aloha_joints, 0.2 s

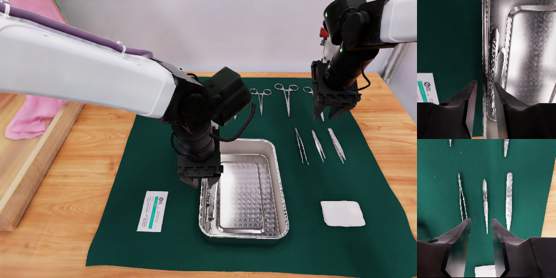R joints 9 106 80 -37 7 10, 416 -255 96, 46 -5 -89, -6 -100 2, 28. L joints -50 110 74 -37 -15 -48, 264 14 43, 36 -6 -93, -1 -100 6, 24. Camera -69 -10 494, 71 2 -70, 2 -100 -1
[-0.878, 1.924, 1.300, -0.652, -0.253, -0.834, 0.28, 0.155, 1.846, 1.391, -0.639, 0.123, 0.180, 0.33]

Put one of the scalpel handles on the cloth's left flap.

[-0.878, 1.924, 1.300, -0.652, -0.253, -0.834, 0.28, 0.111, 1.703, 1.275, -0.647, 0.073, 0.116, 0.33]
